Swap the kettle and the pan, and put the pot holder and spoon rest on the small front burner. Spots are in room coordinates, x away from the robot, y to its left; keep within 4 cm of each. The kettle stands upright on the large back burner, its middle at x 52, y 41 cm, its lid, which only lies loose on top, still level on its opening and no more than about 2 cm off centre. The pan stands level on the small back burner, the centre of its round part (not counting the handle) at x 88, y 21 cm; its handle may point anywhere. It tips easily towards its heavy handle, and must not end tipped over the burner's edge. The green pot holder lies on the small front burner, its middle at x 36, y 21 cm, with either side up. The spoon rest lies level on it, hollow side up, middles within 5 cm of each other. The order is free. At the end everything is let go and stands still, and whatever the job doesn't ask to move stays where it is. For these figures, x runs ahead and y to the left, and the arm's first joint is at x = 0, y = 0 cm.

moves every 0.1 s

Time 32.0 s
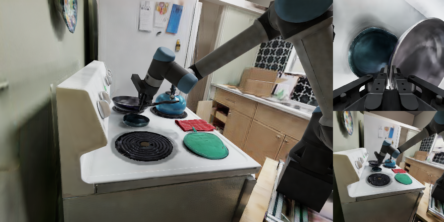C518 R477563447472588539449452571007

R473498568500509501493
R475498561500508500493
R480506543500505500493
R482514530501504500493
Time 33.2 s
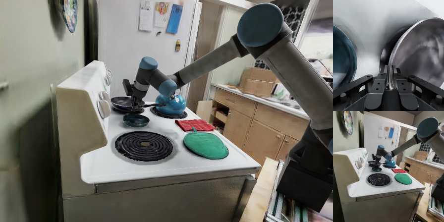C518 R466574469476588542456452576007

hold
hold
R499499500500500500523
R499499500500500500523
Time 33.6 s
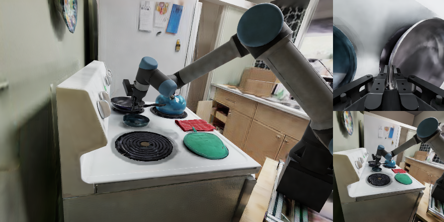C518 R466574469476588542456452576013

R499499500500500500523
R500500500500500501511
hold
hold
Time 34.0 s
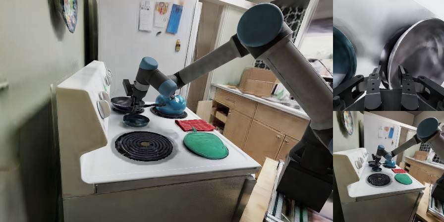C518 R466574469476587542457451576030

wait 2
R502492497
R504485493
R510471483499498499500
R514462475499497499500
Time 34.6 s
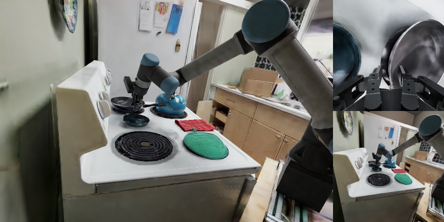C518 R468568466476588541456452576030

R523466460496487496500
R529476449493479493500
R536491438489470490500
R538497435488467489500
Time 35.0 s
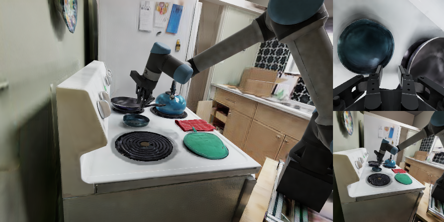C518 R477561451475592530437462568030

R534512442490472491500
R529521451493478493500
R518524469497489496500
R511520481499494498500
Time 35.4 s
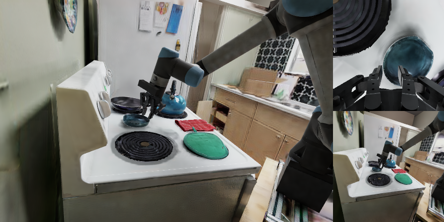C518 R488568433479597513416475549030

R503510493
R501505496
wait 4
R501505501
R501508504
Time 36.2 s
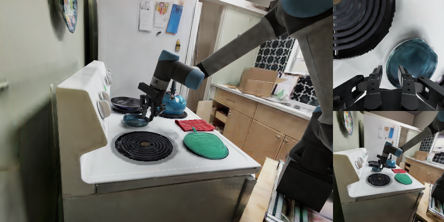C518 R488570431479597513416475548030

R500514506
R498516506
R498516504
R498512503
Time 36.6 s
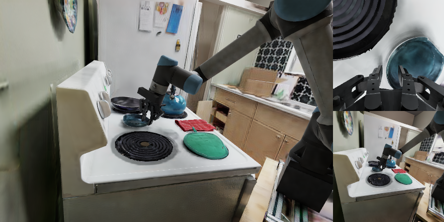C518 R488576433479597513416475548030

R499507502500500501470
R499504502500500501470
R500501502500501500472
R500501502500501500488
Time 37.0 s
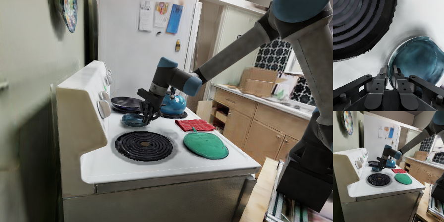C518 R488577433478597513416475549009

R500501502500500500491
R500501501500500500491
R500501501499500499491
hold
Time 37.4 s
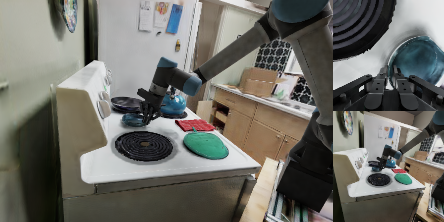C518 R488577433478597513416475549009

hold
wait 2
R502494499
R503487499
R513477494
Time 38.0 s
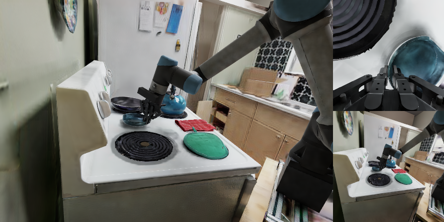C518 R488575433479597512416476549009

R521472491
R539476482
R551484476
R563490470
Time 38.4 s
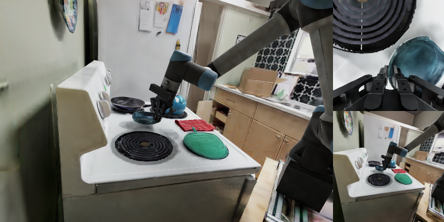C518 R500569427480597512416476549009

R565490470
R566490469
R566490469
R567491469
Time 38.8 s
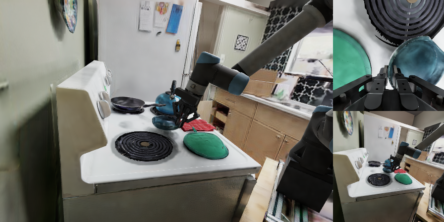C518 R528567415480597512416477549009

R567491469
R567491469
R566491469
R560496472
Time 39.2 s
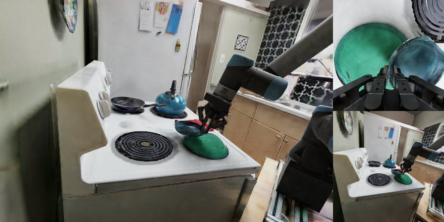C518 R552566403480597512416476549009

R555501474
R539510482
R527516487
R510515495
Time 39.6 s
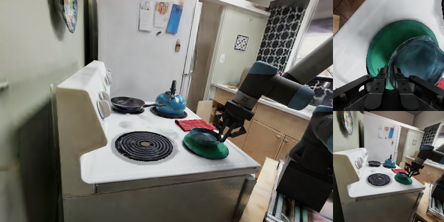C518 R566570397479597512416476549009

R504511497
R499504500
hold
hold
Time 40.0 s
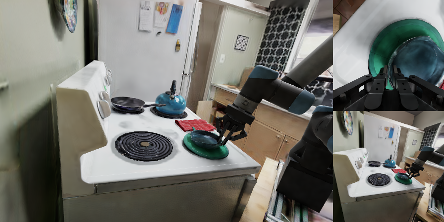C518 R566572397479597512416476549009

hold
hold
hold
hold
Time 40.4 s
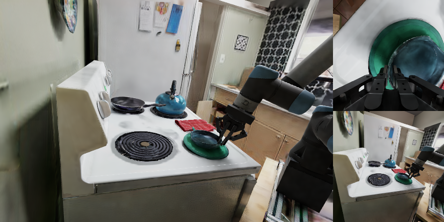C518 R566572396479597512416476549009

hold
hold
hold
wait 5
R500500500500500500517
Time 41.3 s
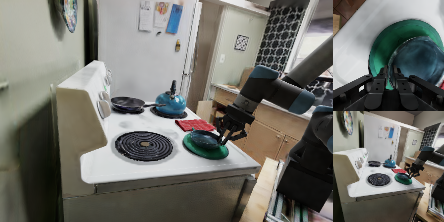C518 R566572396479597512416476549009

R500500500500500500517
R500500500500500500517
R500500500500500500506
hold
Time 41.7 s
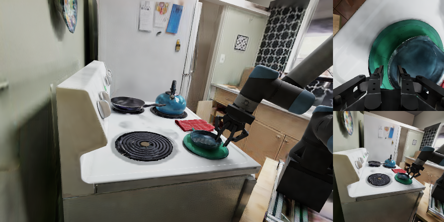C518 R566572396479597512416476549026

hold
R502492499
R504484498
R505465500
R505452503500499500500
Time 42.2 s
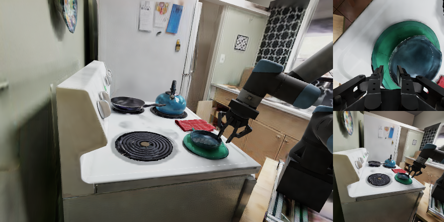C518 R568564396479597512416476549026

R495447521500496499526
R487453536499493497526
R476463555499491495524
R472468561499490495511
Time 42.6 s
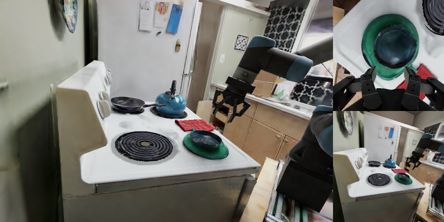C518 R565550406481598510412479543052

R469473565499489494500
R469474565498489494500
R470474565498489494500
R470474565498489494500
